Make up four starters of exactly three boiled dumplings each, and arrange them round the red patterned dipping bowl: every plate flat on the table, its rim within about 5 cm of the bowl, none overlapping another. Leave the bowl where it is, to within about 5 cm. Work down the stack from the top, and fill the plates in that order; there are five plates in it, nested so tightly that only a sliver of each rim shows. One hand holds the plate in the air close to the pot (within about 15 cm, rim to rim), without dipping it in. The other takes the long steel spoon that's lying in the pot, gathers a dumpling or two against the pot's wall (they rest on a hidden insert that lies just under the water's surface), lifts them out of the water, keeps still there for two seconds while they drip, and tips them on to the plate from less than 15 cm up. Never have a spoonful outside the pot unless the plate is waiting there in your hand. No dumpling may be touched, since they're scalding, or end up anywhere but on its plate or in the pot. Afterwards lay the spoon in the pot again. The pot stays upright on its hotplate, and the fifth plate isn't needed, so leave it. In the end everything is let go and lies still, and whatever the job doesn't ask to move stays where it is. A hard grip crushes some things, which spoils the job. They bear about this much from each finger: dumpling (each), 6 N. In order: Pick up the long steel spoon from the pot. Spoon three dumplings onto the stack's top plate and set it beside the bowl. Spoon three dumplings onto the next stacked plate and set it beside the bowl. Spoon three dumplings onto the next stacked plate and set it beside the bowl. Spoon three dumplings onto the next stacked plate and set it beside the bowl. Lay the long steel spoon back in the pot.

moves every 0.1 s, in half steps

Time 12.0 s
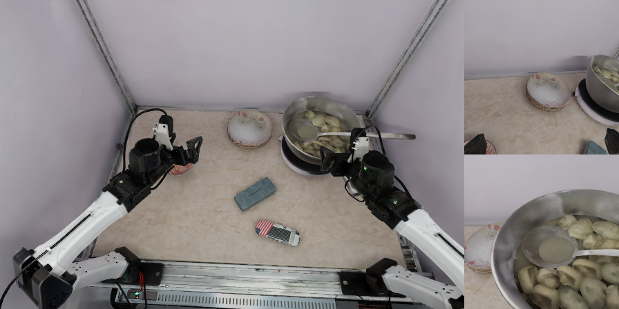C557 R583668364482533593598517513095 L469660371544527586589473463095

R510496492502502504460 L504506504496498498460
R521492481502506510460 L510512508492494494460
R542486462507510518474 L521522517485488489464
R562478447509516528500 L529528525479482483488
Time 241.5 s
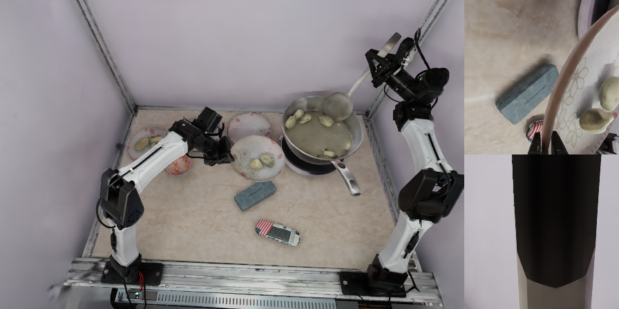C557 R608626425437476574577493563009 L503696371557582508581442513006

R576574597442502543492
R566582589442502543492
R558584579442502543492
R541594566442500541492
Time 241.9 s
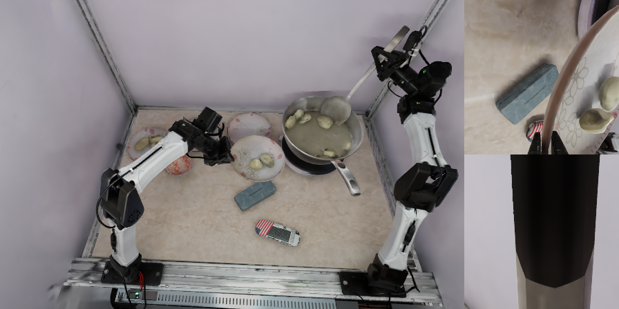C557 R617630434441480578577516562009 L503696371557582508581442513006

R529606561440500543493
R512612545442500539492
R500614536446500535492
R477602517453500526492
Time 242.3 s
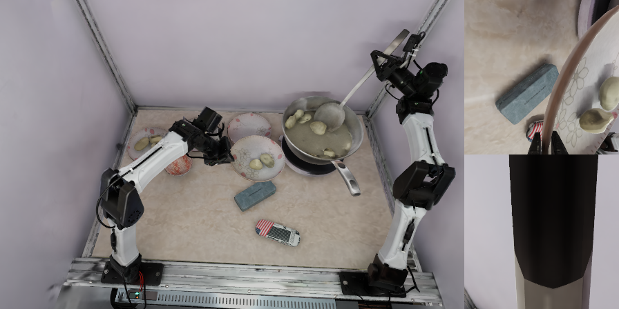C557 R621637438446484582573539556009 L503696371557582508581442513006

R460588496463502516493
R437568473472500507492
R418554460480500501492
R418542456486502497492
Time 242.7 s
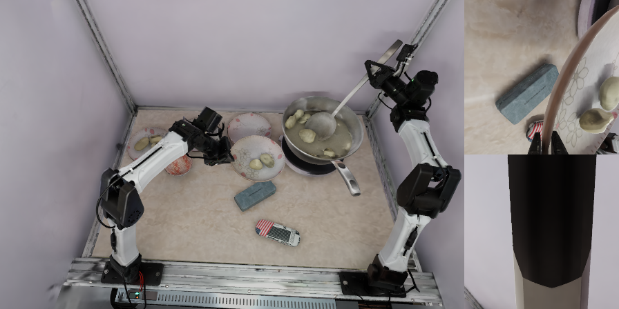C557 R615643433450490586571551548009 L503696371557582508581442513006

R430534457492504494492
R444530462494508492492
R454530466494510494492
R455530470494510492492
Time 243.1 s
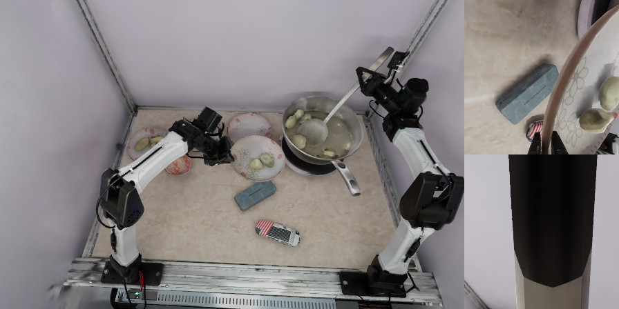C557 R607643426452491587573551545009 L503696371557582508581442513006

R453530470494510494492
R453530472494510494492
R457532472494510494492
R482542491488508503492
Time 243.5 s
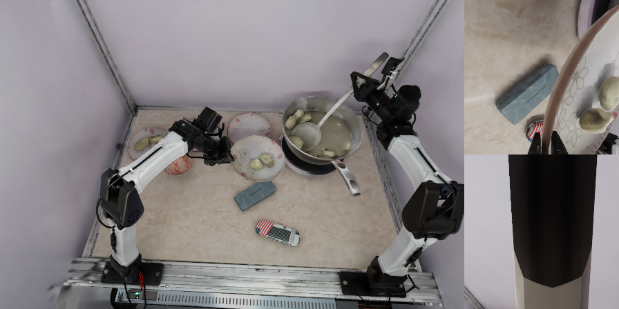C557 R601643420456490589575551542009 L503696371557582508581442513006

R506550508484504509492
R535566526479502519492
R552584538473500529492
R548584538473500529492
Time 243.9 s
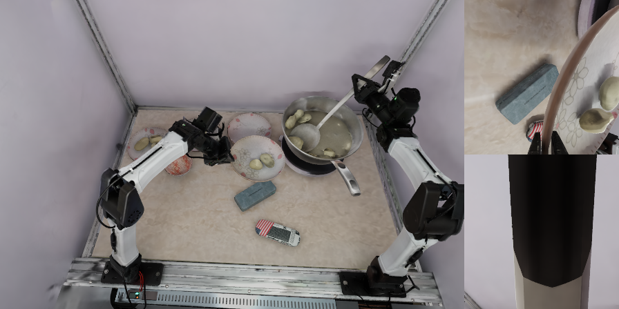C557 R605647421459492591573558538009 L503696371557582508581442513006

R552590542474498535492
R548588538476496539492
R533574531479494533492
R535584530476494539492
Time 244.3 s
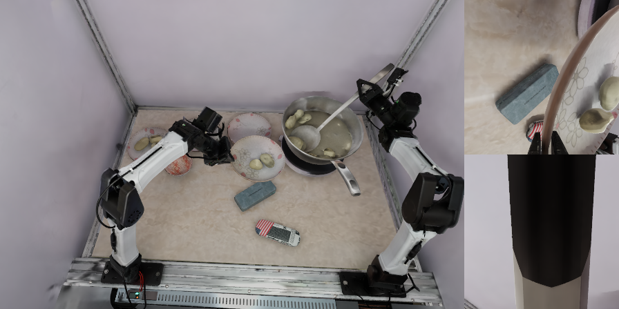C557 R613656426462494592564570531009 L503696371557582508581442513006

R535586528474494543492
R523572523480494537492
R521586523476494541492
R521596521474494545492
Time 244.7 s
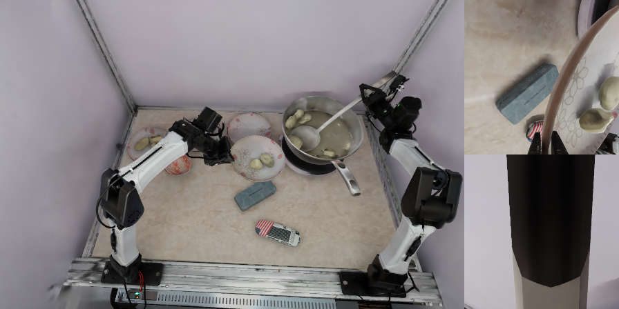C557 R619664428463495593553581525009 L503696371557582508581442513006

R511578518478492539492
R513588519476492543492
R511584520476492541492
R515580519478492541492
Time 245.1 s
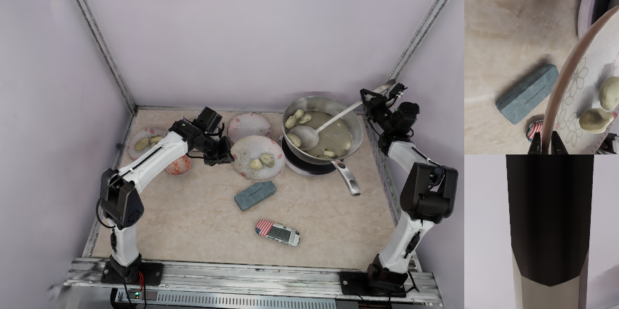C557 R623673430464496593540590519009 L503696371557582508581442513006

R517564521479492533492
R521544521483492525492
R523522519489494519492
R523488519496496508492
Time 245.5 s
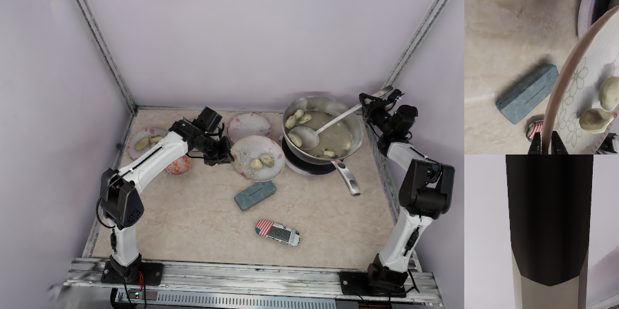C557 R626678432463498593531594514009 L503696371557582508581442513006

R519468517500496500492
R511478516
R507496512496496500492
R504516510492498500492
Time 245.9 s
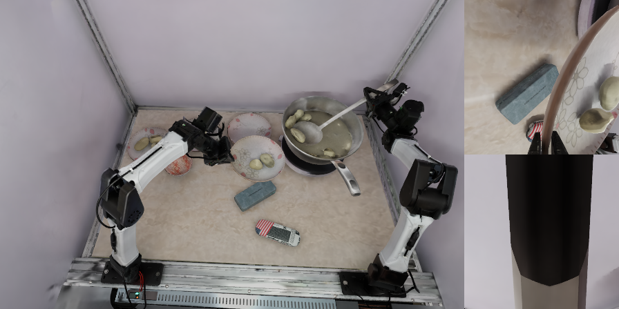C557 R627672433462495592531593518009 L503696371557582508581442513006

R504522508492498502492
R504520508492498502492
R504518508492498502492
R504516508494498502492
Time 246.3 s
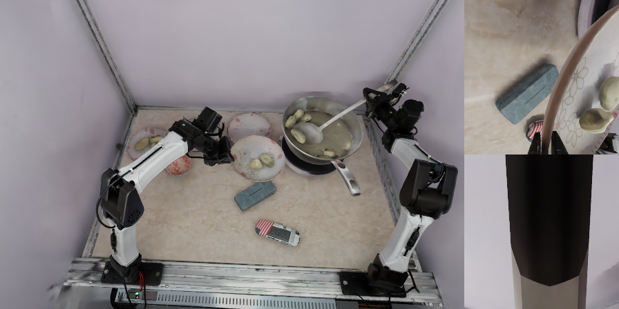C557 R627673433461497592531594516009 L503696371557582508581442513006

R504514508
R502510506
R500506502
hold
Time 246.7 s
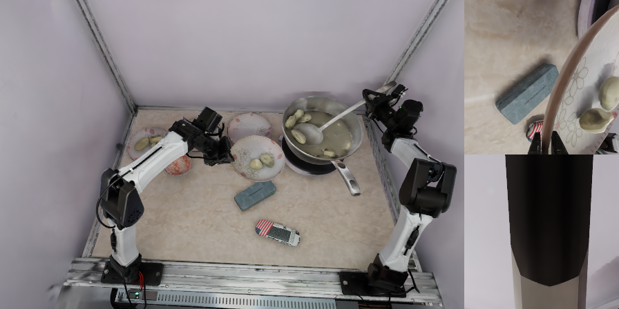C557 R628676434461499592531594514009 L503696371557582508581442513006

R500492498
R500492500
R500492500
R500492500
R500496498
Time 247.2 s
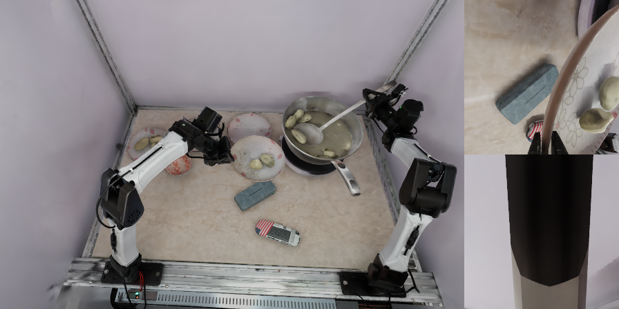C557 R628675434461498592531594515009 L503696371557582508581442513006

hold
hold
hold
hold
hold
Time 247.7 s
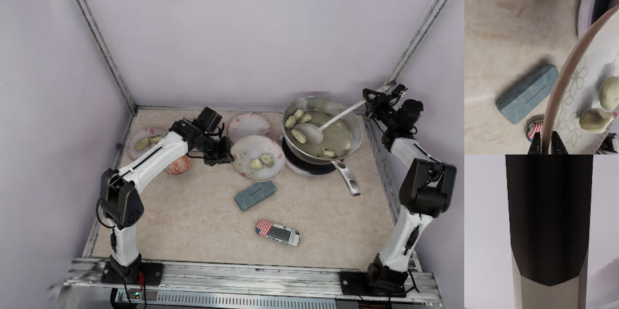C557 R628675434461498592530594514009 L503696371557582508581442513006

hold
hold
hold
hold
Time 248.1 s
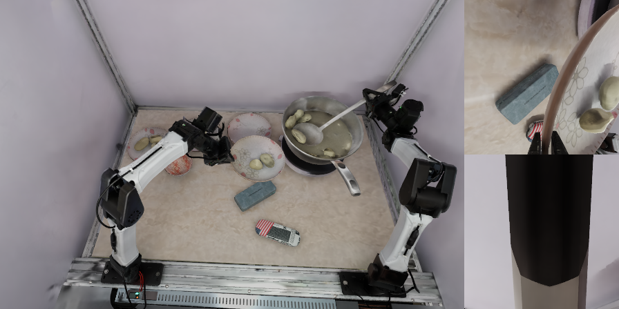C557 R628675434461498592530594515009 L503696371557582508581442513006

hold
hold
hold
hold
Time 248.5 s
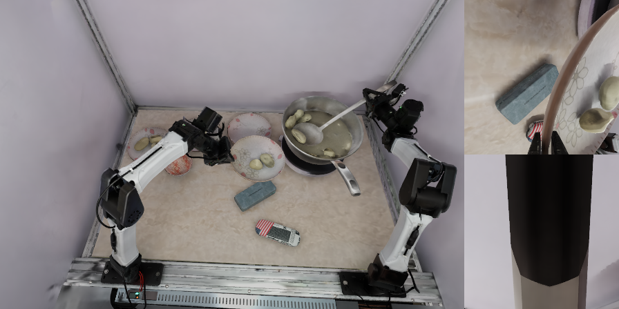C557 R628675434461498592530594515009 L503696371557582508581442513006

hold
hold
hold
hold
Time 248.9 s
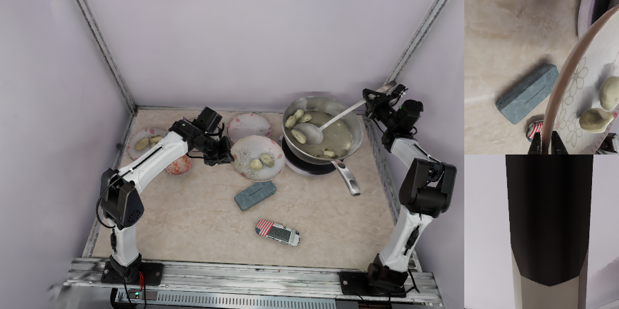C557 R628675434461498592530594515009 L503696371557582508581442513006

hold
hold
hold
hold
